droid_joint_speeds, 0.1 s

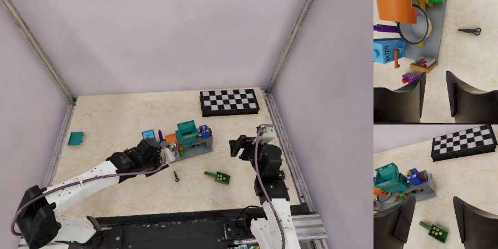R joints -3 35 31 -10 -11 15, 281 -279 235, 96 15 -26, 7 -95 -30, 70. L joints -48 81 58 -31 -6 27, 256 71 142, 46 -37 -81, -87 -35 -33, 39. Camera -131 -43 983, 56 -3 -83, -6 -100 0

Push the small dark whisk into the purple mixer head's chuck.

[-0.05, 0.02, 0.00, 0.00, -0.08, 0.00, 0.22, -0.18, 0.35, 0.26, -0.19, 0.01, 0.49, 0.58]
